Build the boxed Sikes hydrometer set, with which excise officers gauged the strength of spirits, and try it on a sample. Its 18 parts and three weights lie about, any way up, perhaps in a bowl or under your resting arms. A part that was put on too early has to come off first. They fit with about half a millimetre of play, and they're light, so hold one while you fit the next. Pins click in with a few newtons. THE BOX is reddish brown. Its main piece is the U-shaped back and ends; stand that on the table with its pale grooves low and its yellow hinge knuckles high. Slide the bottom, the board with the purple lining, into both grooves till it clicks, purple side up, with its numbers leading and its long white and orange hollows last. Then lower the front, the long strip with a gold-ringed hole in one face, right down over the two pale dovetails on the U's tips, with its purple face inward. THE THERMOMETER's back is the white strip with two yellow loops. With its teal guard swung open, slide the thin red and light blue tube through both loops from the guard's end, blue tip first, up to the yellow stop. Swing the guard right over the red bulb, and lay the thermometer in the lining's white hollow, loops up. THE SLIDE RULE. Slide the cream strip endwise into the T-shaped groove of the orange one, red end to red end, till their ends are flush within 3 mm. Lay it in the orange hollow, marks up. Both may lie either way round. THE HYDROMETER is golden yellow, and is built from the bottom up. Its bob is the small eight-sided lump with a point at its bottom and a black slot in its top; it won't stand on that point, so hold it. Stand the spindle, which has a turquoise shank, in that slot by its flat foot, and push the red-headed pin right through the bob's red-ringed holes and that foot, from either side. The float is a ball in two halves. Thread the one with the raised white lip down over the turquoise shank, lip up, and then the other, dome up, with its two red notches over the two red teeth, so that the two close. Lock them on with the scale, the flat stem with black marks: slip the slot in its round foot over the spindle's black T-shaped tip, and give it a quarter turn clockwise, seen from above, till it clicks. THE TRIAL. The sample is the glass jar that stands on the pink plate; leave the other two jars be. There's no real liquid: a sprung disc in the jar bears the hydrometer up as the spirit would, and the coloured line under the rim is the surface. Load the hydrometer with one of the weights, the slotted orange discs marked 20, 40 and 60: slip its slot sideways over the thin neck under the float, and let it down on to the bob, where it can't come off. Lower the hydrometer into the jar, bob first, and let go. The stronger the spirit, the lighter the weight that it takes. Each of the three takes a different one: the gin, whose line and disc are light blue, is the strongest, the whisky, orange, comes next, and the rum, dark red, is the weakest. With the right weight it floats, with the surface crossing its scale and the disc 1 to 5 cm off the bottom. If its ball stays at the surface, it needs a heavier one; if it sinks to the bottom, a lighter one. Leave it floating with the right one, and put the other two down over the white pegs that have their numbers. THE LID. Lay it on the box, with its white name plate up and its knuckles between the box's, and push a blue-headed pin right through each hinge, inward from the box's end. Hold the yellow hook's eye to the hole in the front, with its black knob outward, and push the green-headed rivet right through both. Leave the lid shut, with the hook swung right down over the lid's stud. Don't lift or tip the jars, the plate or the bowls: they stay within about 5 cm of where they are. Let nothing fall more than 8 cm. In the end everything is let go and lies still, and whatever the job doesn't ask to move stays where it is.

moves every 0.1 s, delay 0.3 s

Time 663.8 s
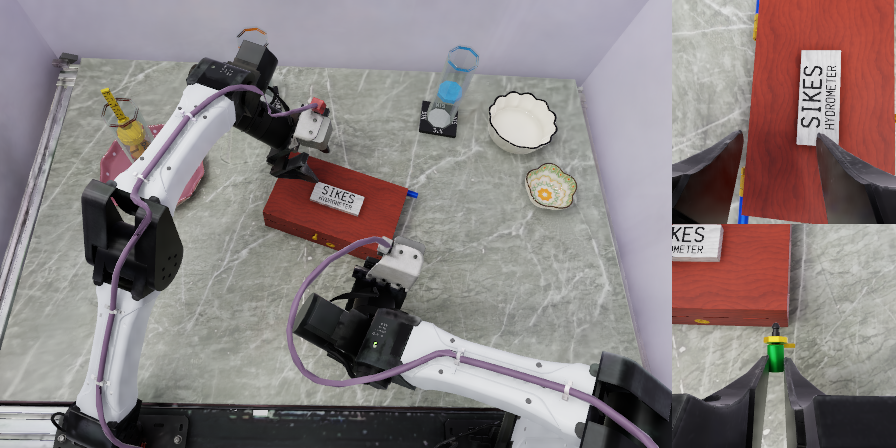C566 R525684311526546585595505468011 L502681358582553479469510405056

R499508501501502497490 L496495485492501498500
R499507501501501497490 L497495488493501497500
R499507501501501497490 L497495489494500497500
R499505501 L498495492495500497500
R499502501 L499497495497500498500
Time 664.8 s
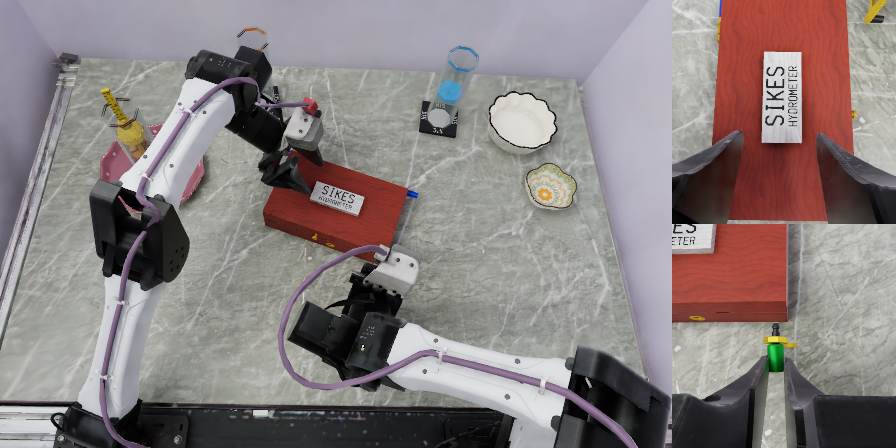C566 R526687311528545585594505466011 L501680353582549470466500406056

R498499500
R498498500
R498499500
hold
hold
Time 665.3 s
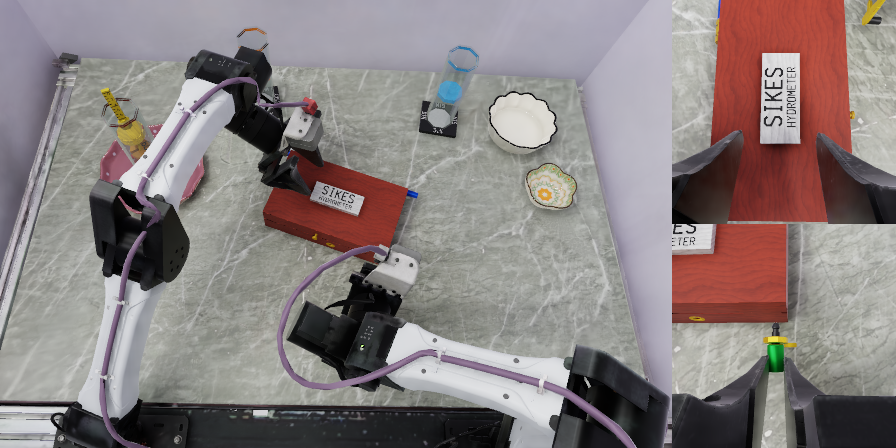C566 R525687311528545585594505466011 L501680352582549470466500406056

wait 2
R499505503
R497510506500501500490
R492515510 L503504499
R487518512 L505509498
R481515514 L507515498
R477510515 L508516499501500500500
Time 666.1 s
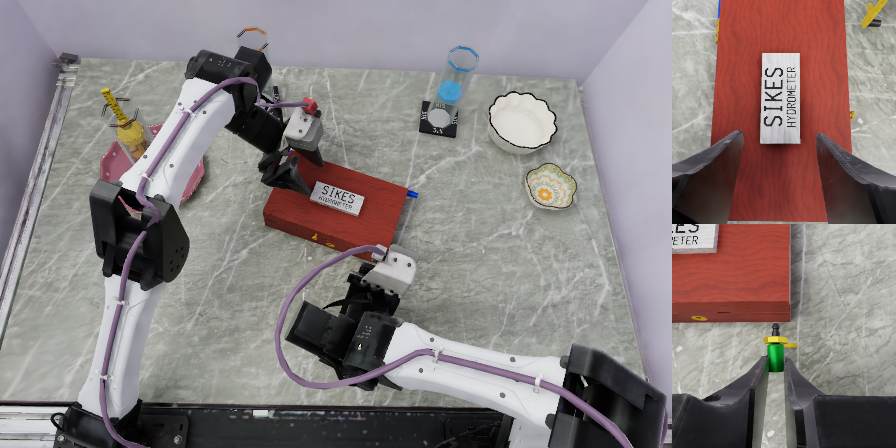C566 R524689311529545585594504466011 L501680353582549470466501406056

R476507516501501503490 L509514501
R476507515 L510513500
R478509515 L511509499
R481512514 L512506499
R482514514498500501490 L510500500
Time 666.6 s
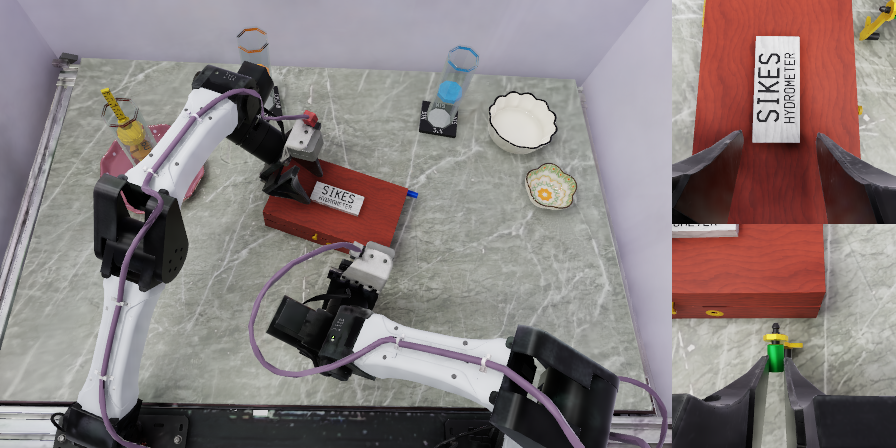C566 R516694316529544585594504466011 L500689352581549469466498406056

R483513514497500501490 L508500499
R487509511498500502490 L507500498
R488509510495500504490 L506500498
R490510508492499504490 L506500497
R489511509490499505490 L506500497
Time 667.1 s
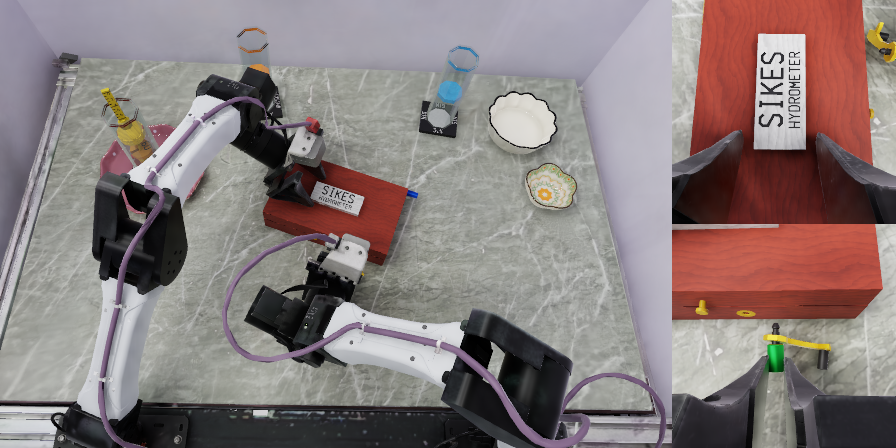C566 R509698320530544585594504465011 L502691352582549471466501406056

R490512507489499504490 L505500497
R491513505487499505490 L503500497500501501465
R492514503485498505490 L500500498499500502465
R495514502484498504490 L498500500499500502474
R497513501484498503490 L497500501500500501485
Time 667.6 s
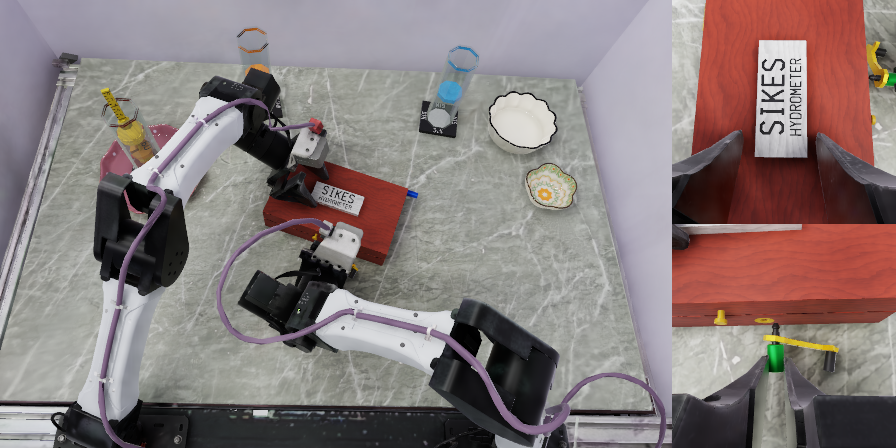C566 R506699323528550582593506464011 L504691352582548470466501406048

R496513500485498503490 L497500501500500501485
R497512498488497502490 L497500501500500501485
R499510497490497501490 L497500501
R500509496492497500490 L498500501
R500508497494498500490 L498500501
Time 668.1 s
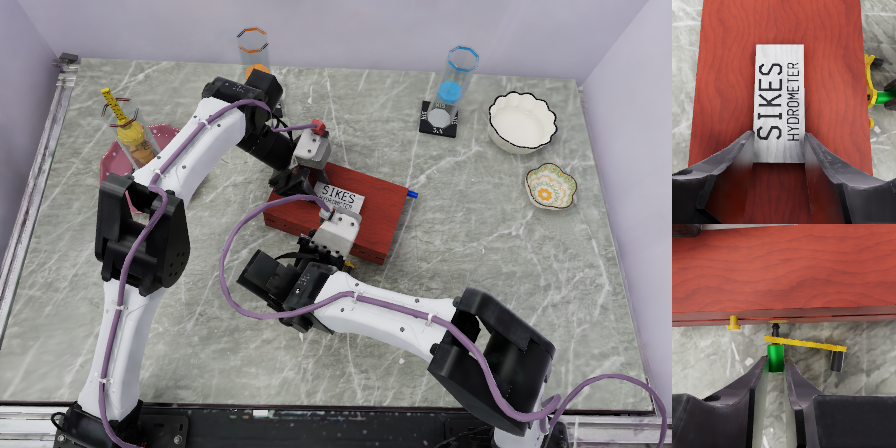C566 R504701326526560576593507463011 L504691351582549470465501406038

R500507498495499501490
R500506498495499501490
R500505499496499501490
R500504499497499500490
R500502499
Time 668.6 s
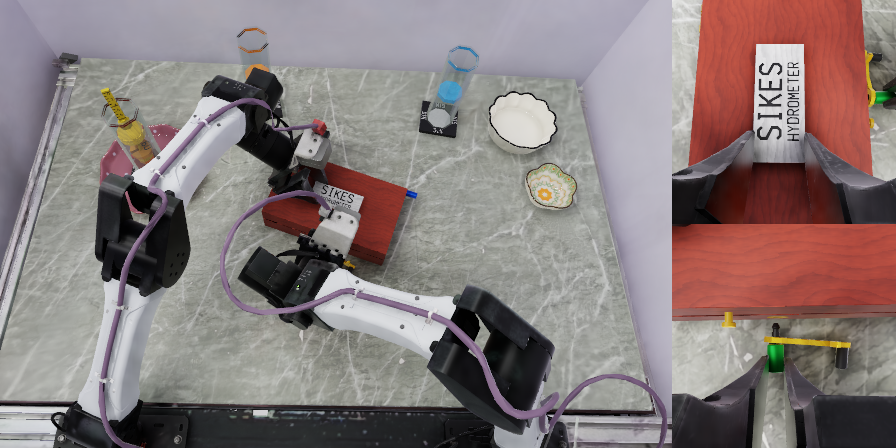C566 R504703325525563574593506464011 L504690351581550470465500406038

hold
hold
hold
hold
R501499502
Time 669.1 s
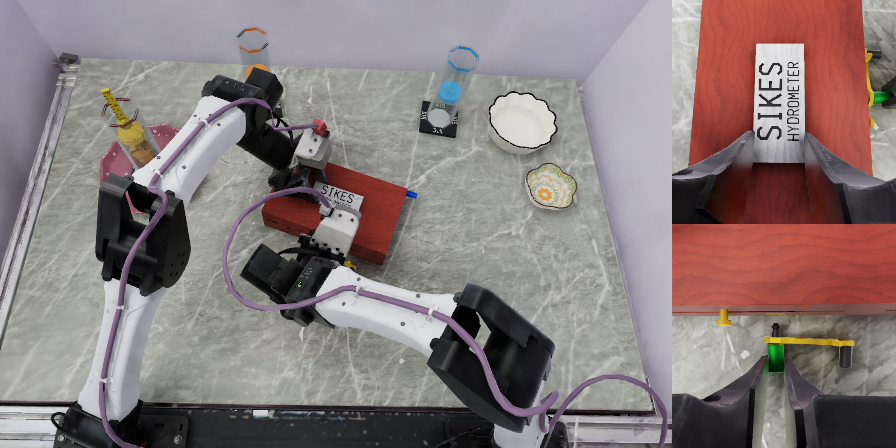C566 R504704325524565572593505465011 L504691351581550470465500406038

R501498504501501501490
R501498505
R501497506
R500497505
R498497504
R497497503
R497497503
R497498503
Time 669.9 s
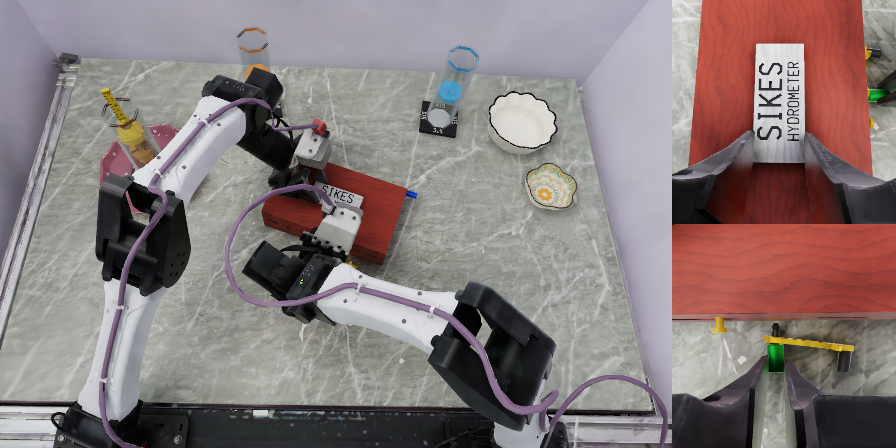C566 R505704325525565572593504464011 L504691351581550470465500406038

R498498503
R498498502
R498498502
R498498502
R498498502
R498499501
R498499501
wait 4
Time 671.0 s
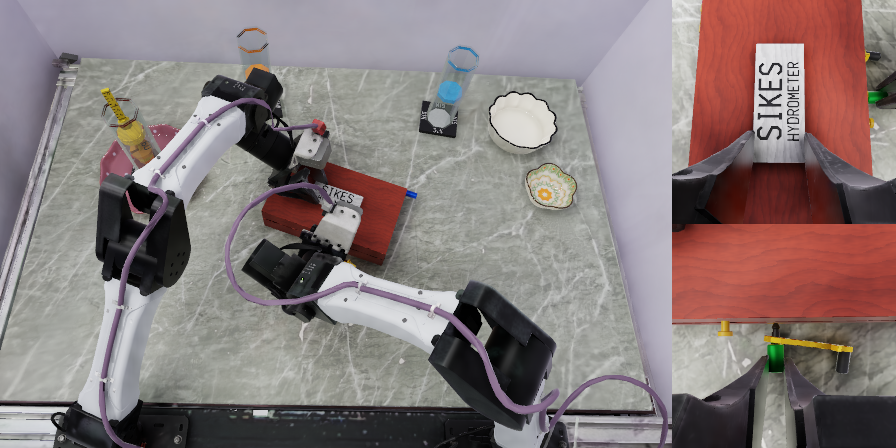C566 R505703326524565572593506464011 L504691351581550470465500406038

R500500501500501500490
R500500502
R501500502
R502501501
R503501501
R503501501
R504501502500502499490
R504501503
R504501503
R504501503
R504501503
R504501503
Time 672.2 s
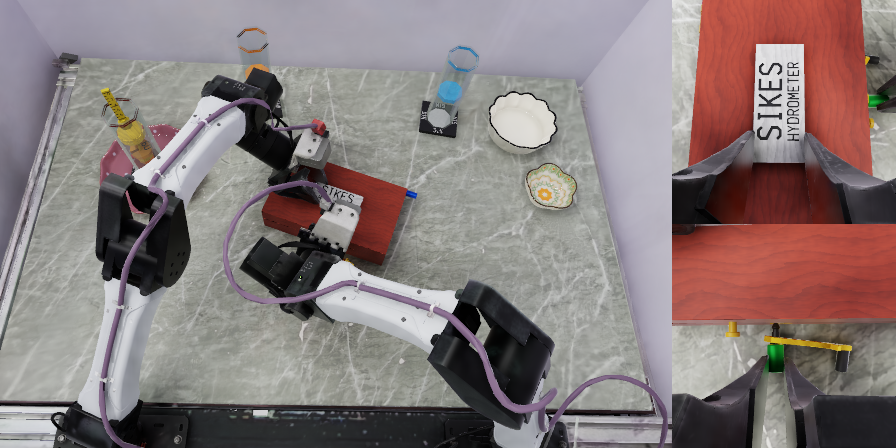C566 R504703327524565572593506464011 L504691351581550470465500406038

R504501503
R504501503
R504501503
R503501503
R503501502
R503501500
R502502498501500500490
R500502496500499499490
R501502496
R501502496
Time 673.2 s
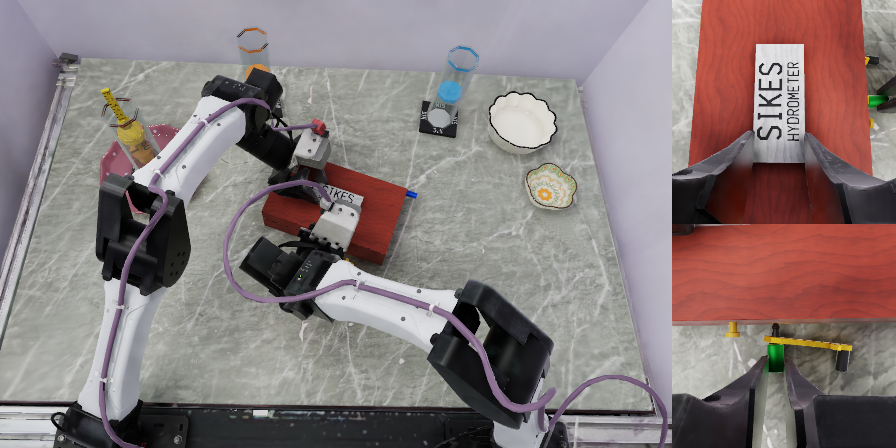C566 R504703327524565572593506463011 L504691351581550470465500406038

R501502496
R501502496
R501502496
R501501496
R501502496
R501502496
R501502496
R501501497
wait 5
